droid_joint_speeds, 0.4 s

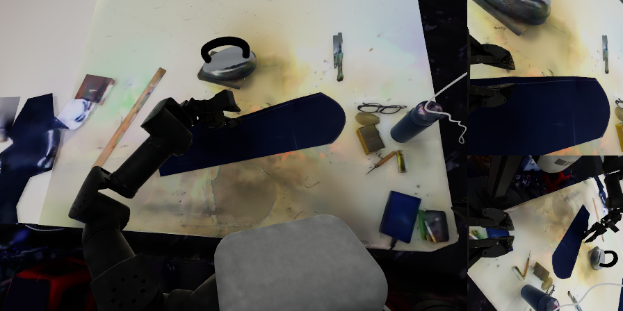R joints 64 -49 -82 -137 -42 43 83, 225 -363 221, 22 66 -71, 85 -49 -19, 9. L joints -48 51 -55 -100 15 41 -45, 547 166 24, 33 -48 -81, -94 -26 -23, 27. Camera 156 2 854, 27 20 -94, 6 -98 -19

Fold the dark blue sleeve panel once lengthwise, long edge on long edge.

[-0.01, -0.03, 0.01, -0.07, -0.01, 0.06, -0.08, 0.90, -0.01, 0.02, 0.01, -0.03, 0.02, 0.02, -0.01, 0.70]
